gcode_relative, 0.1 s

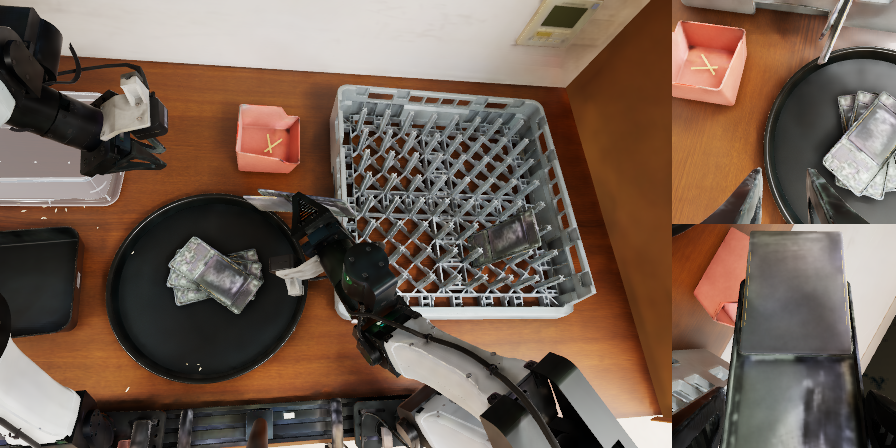R 327 -67 165, 89 41 -21, -2 48 88, 73. L 380 165 221, 12 -64 -76, -99 -16 -2, 25. Camera 48 -12 760, 39 -15 -91, -3 -99 15

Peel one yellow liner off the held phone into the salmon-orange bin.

T1 G91 G1 X0.2 Y0.1 Z-1.2 A-0.7 B2.1 C-0.1 S53.6
T2 G91 G1 X-3.4 Y-12.6 Z-3.8 A0.6 B0.2 C-1.5 S25.3
